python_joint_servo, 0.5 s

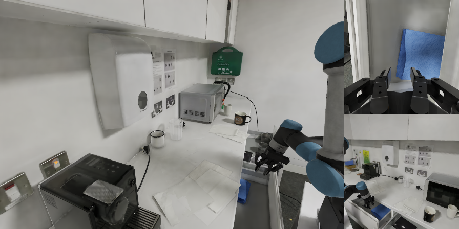R joints -240 -76 159 -180 -76 -152, 311 -149 -21, 28 1 -96, 96 4 28, 34. Camera 412 699 576, 41 -84 -35, -90 -44 -2
arm.servo_j([-4.195, -1.334, 2.768, -3.142, -1.318, -2.648])
arm.gripper.move(0.034)

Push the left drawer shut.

arm.servo_j([-4.648, -1.860, 2.680, -2.347, -1.222, -3.260])
arm.gripper.move(0.000)
